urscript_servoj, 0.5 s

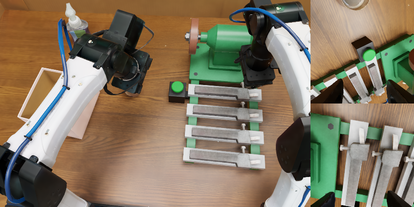R joints 9 113 111 -88 4 93, 381 -206 190, 6 -7 -100, -99 -11 -5, 54. L joints -22 96 93 -63 4 -91, 360 91 228, 35 -21 -91, 85 -33 40, 43. Camera -4 2 846, 42 7 -91, 5 -100 -6
servoj([0.1534, 1.9740, 1.9437, -1.5306, 0.0661, 1.6319]) # right
rq_move(107) # right
servoj([-0.3844, 1.6672, 1.6199, -1.1056, 0.0631, -1.5948]) # left
rq_move(137) # left

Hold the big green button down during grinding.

servoj([0.1490, 1.9785, 1.9581, -1.5404, 0.0690, 1.6285]) # right
rq_move(106) # right
rq_move(136) # left
